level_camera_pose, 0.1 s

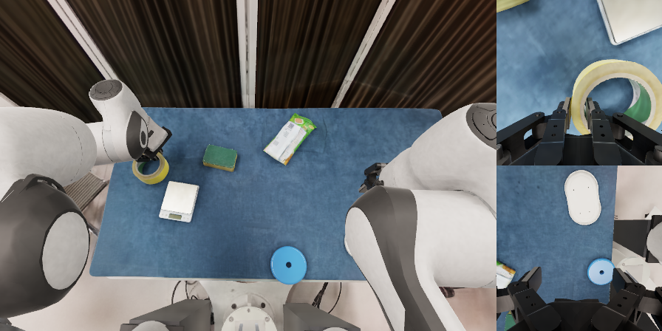R 242 540 121, 2 100 -2, -3 -2 -100, 85. L -305 789 370, 1 100 0, -52 0 -85, 18. Camera 846, 0 92 38, 100 0 0
R561635280502600498497498400085 L424697342501600500448500415018

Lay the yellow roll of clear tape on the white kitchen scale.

L429687322500600500429500430000
